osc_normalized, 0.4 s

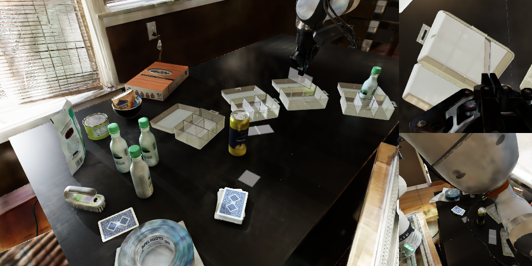R 425 -443 153, -2 -12 -99, 35 93 -12, 5. Camera 195 495 546, 49 -63 -60, -80 -60 -3

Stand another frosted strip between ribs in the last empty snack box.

[-0.005, -0.045, -0.093, 0.057, -0.022, -0.016, 0.99]
